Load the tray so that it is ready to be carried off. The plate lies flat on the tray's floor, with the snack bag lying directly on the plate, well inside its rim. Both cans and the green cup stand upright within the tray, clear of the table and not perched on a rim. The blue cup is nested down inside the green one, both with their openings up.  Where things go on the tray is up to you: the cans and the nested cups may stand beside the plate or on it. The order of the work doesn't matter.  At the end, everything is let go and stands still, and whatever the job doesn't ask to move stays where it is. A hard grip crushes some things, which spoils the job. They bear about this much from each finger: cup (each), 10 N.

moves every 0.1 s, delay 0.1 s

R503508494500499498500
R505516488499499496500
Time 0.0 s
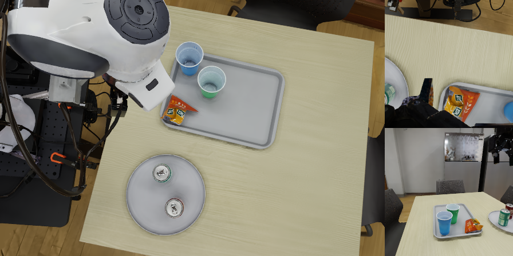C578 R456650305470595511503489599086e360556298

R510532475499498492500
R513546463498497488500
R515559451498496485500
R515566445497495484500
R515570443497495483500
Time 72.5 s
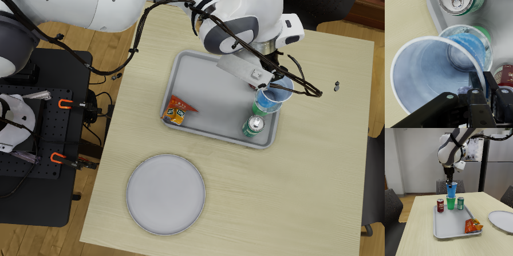C578 R549696325526594480424533556007e422594316

R507546501
R508537501
R508527501
R509519501
R509512501
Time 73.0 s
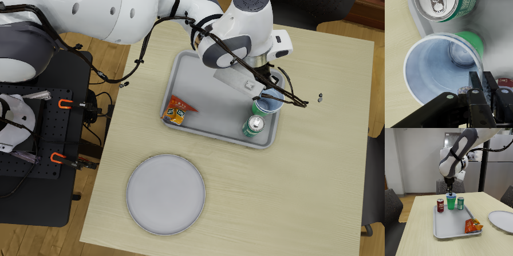C578 R548709325526595480424533556007e425600317

R510507501
R510505501
R510504501
R510504501
R510504502
R509504501
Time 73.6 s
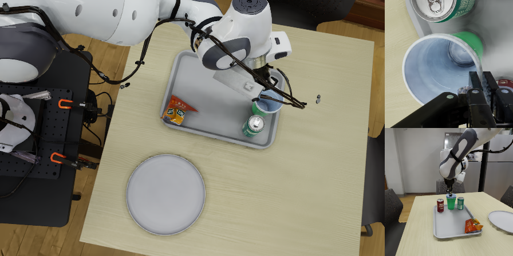C578 R549710325526594480424533557007e426601317

R507504501
R505503500
R503501500
hold
hold
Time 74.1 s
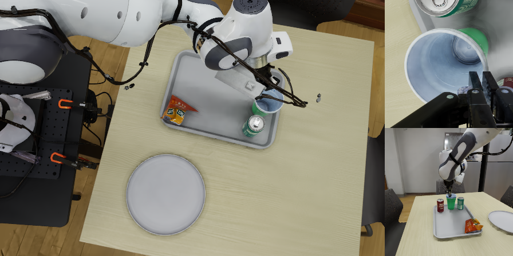C578 R551712325528594479425535557007e427603317

R499499499
R498499499
R498500499
R498500499
R498500499
R498500499
R498500500
R498500500
R498500500
R498500500
R498500500
R498500500
R498500500
R498500500501500501532
R498500500501500501532
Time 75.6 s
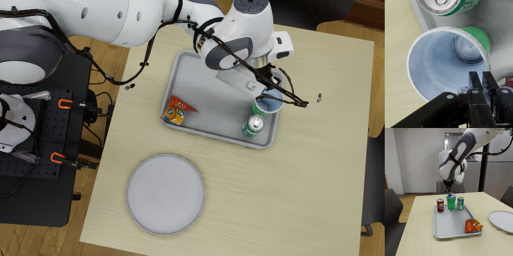C578 R551711325528594479425535557011e427603317

R498500500501500501529
R498500500501500501519
R498500500501500501510
R498500500
R498499501
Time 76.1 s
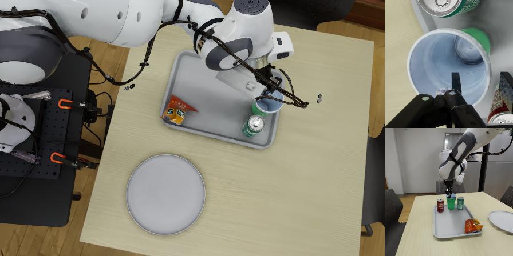C578 R551712325528594479425535557040e427603317

R498499501
R498499501
R499499501
R499498501
R499499501
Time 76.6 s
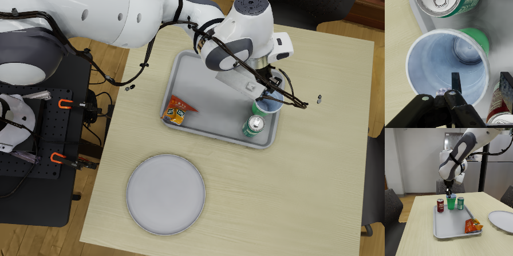C578 R551712325527594480425534557040e427603317

hold
R493491499
R488483497501499501500
R468483493502497504500
R449485489504496506500
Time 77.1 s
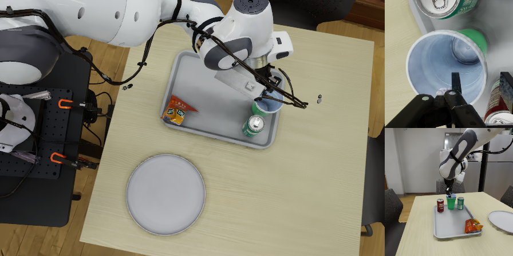C578 R549709325526594481424533556040e424598315

R429495484505495509540
R416502481506494510540
R410507480507493509540
R407510480508493508534
R407511480508493508525
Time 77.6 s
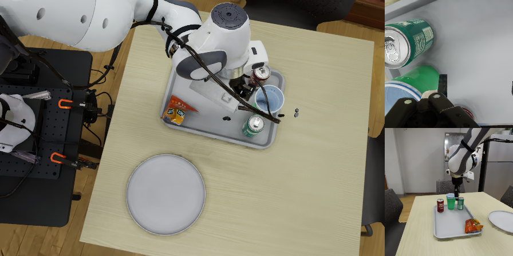C578 R521710319513598488416517552070e415584309

R408510479508493507516
R415508480508494507507
R421506481507494506500
R437503484506495504500
R451502487505496502500
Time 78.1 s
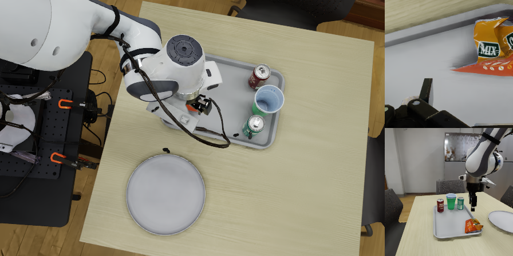C578 R488716312499600497411500545086e404573302

R474499492503498499500
R492497495502500497500
R504495498501501496500
R510495499501501496500
R512496499501501496500
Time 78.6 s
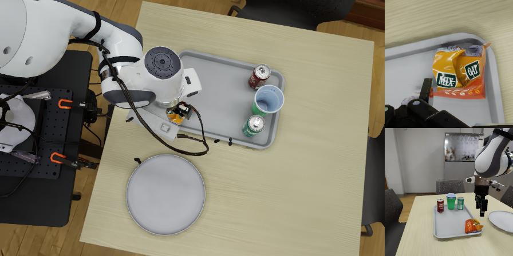C578 R479716310496600499410497543086e399569300

R513497498501502496500
R511497498501502496500
R508498498
R505499499
hold
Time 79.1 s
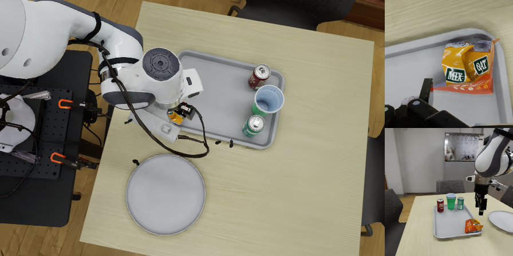C578 R482716309500600500410500544086e399569299

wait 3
R501512502
R502524502
R502540502
R502554502499499501500
R502560501
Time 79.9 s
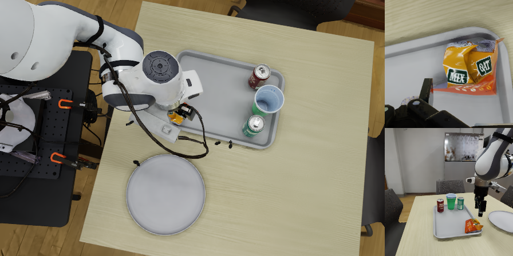C578 R481721310501600502410500544086e403572299

R504561500
R506553499
R508545498
R508534498
R507527498
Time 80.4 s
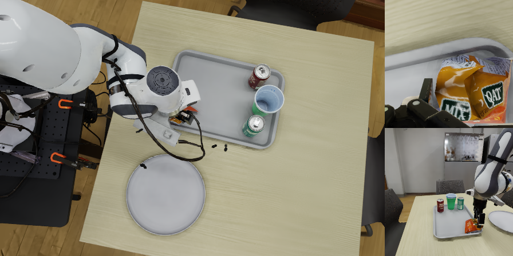C578 R481738311500600502410499543087e413580299

R505520498
R505514498
R505510498
R504507498
R504507498
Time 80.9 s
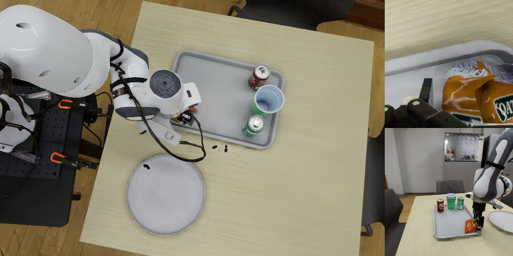C578 R482741311500600502410499543087e416584299

R503507498
R502506499
R501504499
hold
hold
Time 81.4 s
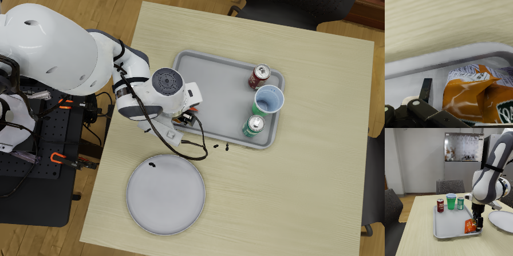C578 R482743310500600500410500543087e417585301

hold
R499498500
R499498500
R499498500
R499498500
R499498500
R499498500
R499498500
R499498500
R499498500
R499498500
R499498500
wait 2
R498499500
R498500500
R498500500
R498500500501500501460
R498500500501500500460
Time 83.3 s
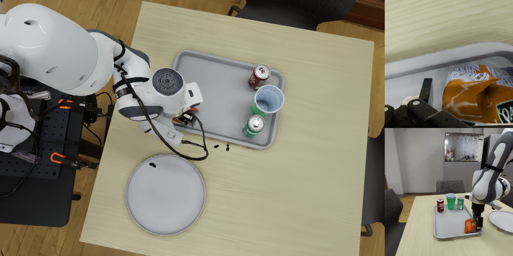C578 R483743310500600500410500544083e417585301

R498500500501500500460
R498502500500500501460
R499502501500500501460
R499502501500500501460
R499502501
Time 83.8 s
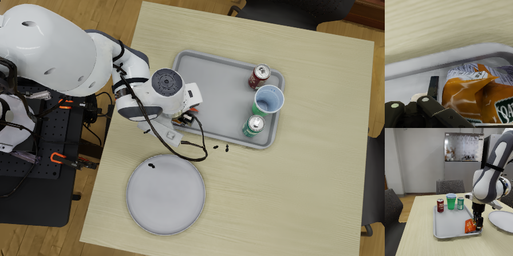C578 R482742310500600500410500544076e416583300

R500502501
R500502501
R500502501
R499490499
R499478497
R497465481500503500490
R495453465500507500490
R489458440500511499490
R483466423500514499490
R478481413500516499490
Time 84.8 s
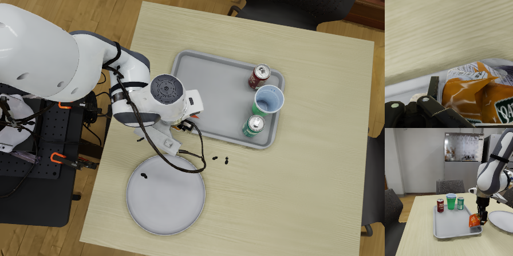C578 R481732297499600500414500551076e411579294

R477491409500517500490
R479497409500518500490
R482500411500518499490
R485503415500517498490
R487508418500516498490
